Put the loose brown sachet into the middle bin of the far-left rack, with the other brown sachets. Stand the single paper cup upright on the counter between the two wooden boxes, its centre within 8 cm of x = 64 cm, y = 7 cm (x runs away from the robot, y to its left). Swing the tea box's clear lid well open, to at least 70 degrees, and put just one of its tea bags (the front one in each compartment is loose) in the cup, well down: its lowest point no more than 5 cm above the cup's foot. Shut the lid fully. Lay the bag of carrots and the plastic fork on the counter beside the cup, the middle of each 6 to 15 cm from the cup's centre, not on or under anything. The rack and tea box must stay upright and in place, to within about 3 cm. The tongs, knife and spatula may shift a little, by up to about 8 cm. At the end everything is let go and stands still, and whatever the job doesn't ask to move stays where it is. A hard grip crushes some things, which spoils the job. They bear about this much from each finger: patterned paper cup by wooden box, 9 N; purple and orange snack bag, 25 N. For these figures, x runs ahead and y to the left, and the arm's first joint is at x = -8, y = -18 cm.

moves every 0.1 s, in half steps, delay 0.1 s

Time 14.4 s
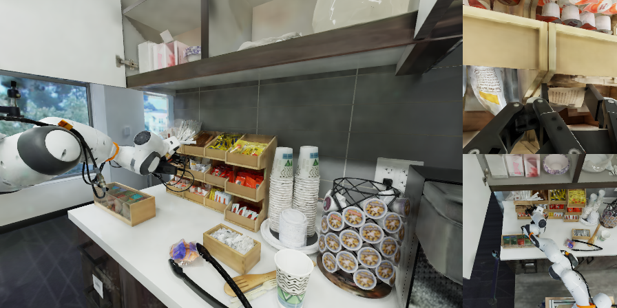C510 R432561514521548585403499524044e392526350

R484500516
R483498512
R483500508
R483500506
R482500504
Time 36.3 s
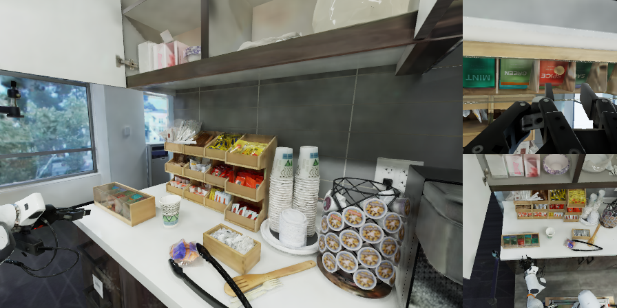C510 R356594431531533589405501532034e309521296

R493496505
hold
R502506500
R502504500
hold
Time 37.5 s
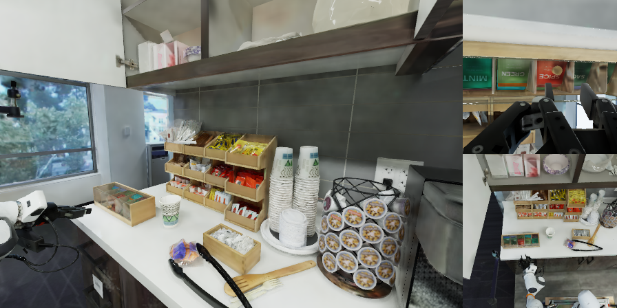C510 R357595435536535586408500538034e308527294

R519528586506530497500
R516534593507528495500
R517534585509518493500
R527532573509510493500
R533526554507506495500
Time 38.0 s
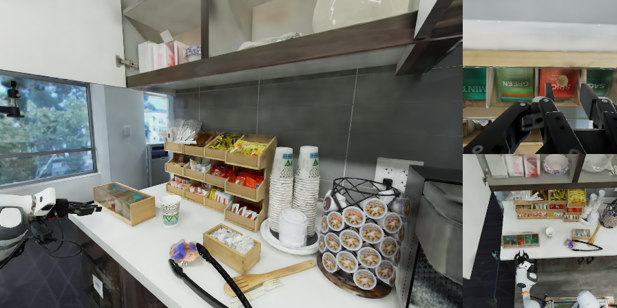C510 R359599448550534579415501553034e309546292

R530520543
R520512528
R508510517
R503508510
R503510508
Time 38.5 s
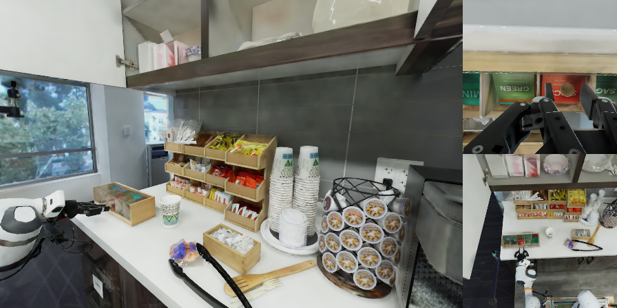C510 R362600452552531580416501554034e311552296

R505510505
R507508505
R507508505
R505508505
R502506504
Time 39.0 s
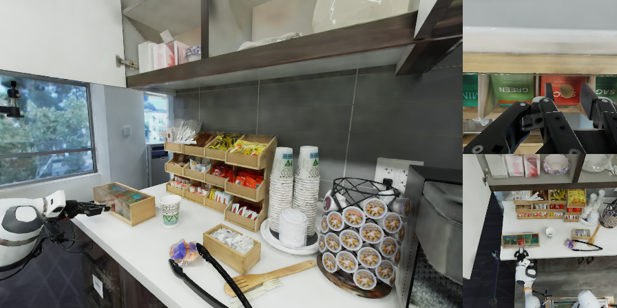C510 R363601453552532579416500555034e312552297

R500504500
R498504498
R498502496
R498502496
R499502496
R499502496
R499502496
hold
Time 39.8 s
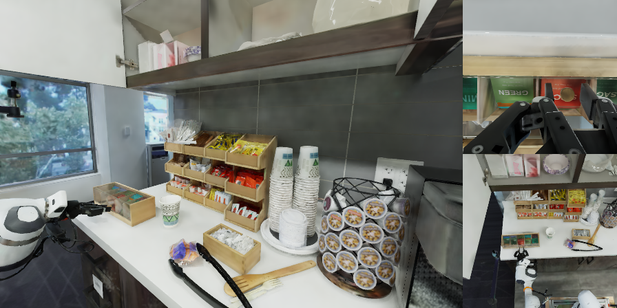C510 R363602453552532579416500555034e312552297

hold
hold
hold
R498498498500500502466
R500498498500500500466
R500498498500500500468
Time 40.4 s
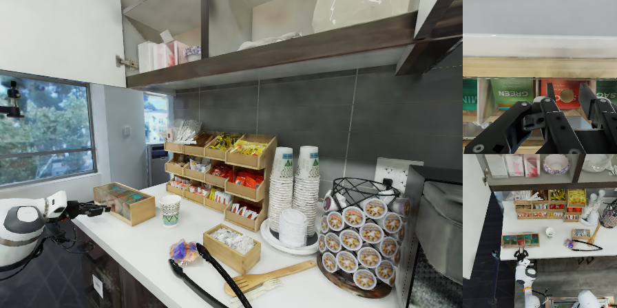C510 R363602453552533579416500555023e312551297

R502498498500500500478
R504498498500500500485
R504498498500500500485
R504498498500500500485
hold
hold
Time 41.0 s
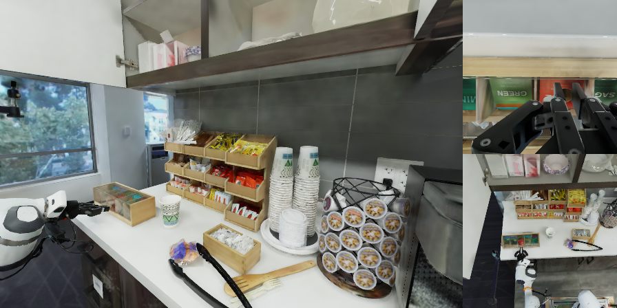C510 R363602453551533579416500554015e312551297

hold
hold
R499484496507500495490
R497470494513500490490
R495454491521500487490
R493438489524500485490
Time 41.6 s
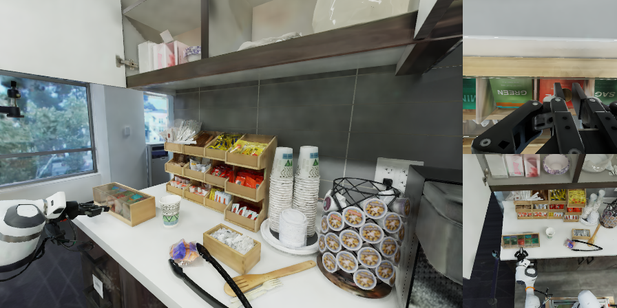C510 R363602452552529580416501555015e311549297

R491422489528500484490
R491406493532500482490
R492392501534500482490
R493384507536502481490
R494380513538502481490
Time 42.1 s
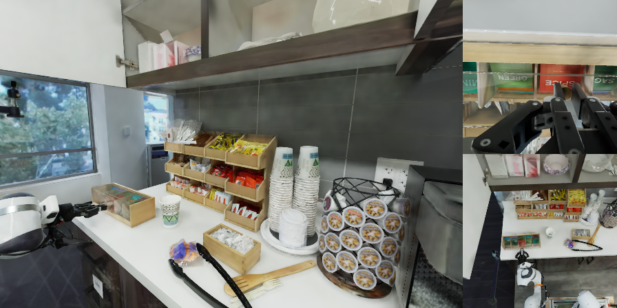C510 R363596449553517583416501554016e309547294

R494380517538502479490
R493382523539500477490
R491384527539500477490
R488386534539498477490
R486386536539498477490
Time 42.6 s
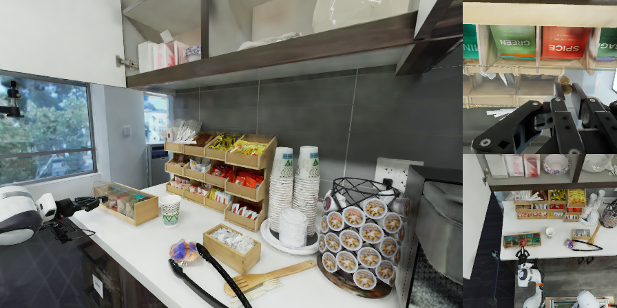C510 R365586449555501583417501555015e309546292

R487386542541498477490
R490388546541498477490
R487406542534496480490
R482424537526496485490
R478436531521496487490
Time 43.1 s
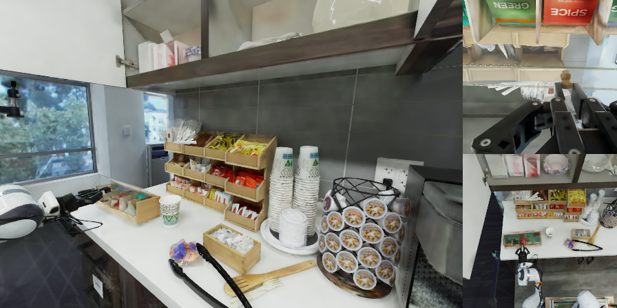C510 R368577452555487582417501556015e309545294

R473440526519496490490
R473442524517496490490
R473444524517496490490
R474450521515496492490
R482464516511496493490
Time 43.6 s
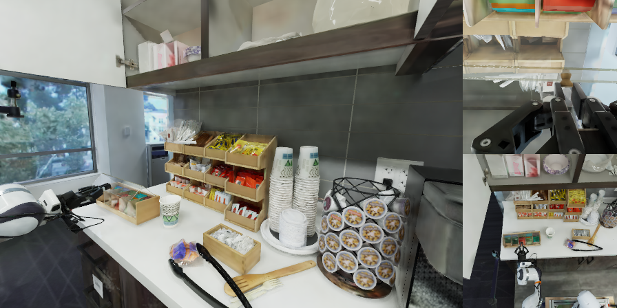C510 R365572454555481582417500555015e309545295

R491482509505498495490
R498494502
hold
hold
R500504498
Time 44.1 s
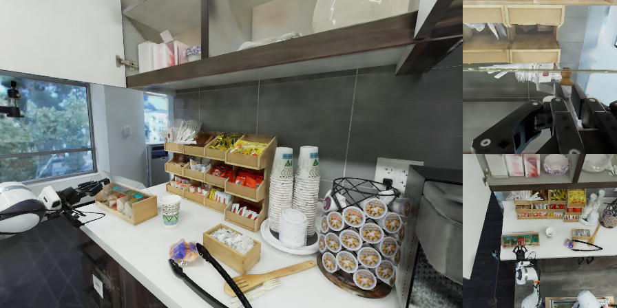C510 R364569456553478582416500555015e310546296

R499504496
R499504496
R499504496
R499504496
R499504496
R499504496
R507492507485500510490
R515480520472500518490
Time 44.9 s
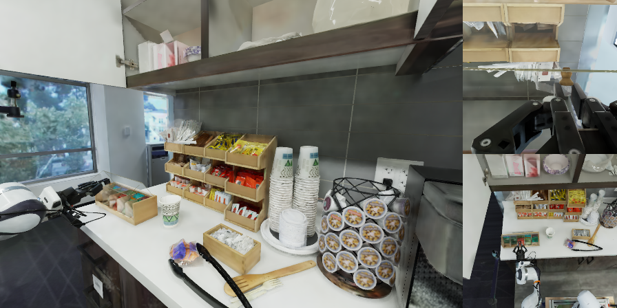C510 R364569456553478582416500554015e310545296

R522470529461500525490
R529466535451502530490
R533466538448504535490e528302575
R535468540444504537490e549270584
R535474540446504537490
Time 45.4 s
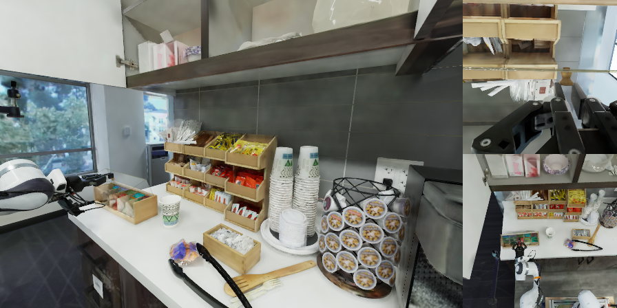C510 R368563461554502584416501554015e312530303

R529478541450502537490
R519486536456500534490
R504490532464498531490
R495496527469496526490
R491498521475496523490
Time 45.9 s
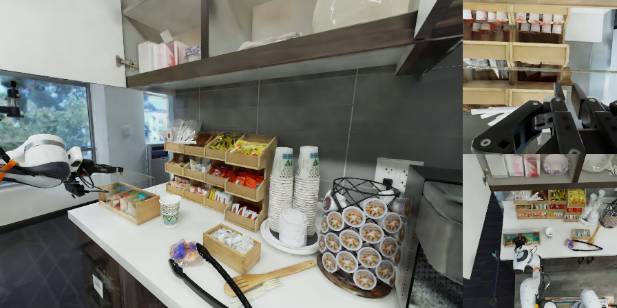C510 R375559467554528579417502556015e323502313

R488500520476498521490
R488500518478498521490
R488500518478498521490
R486502514482496518490
R481504510488496516490
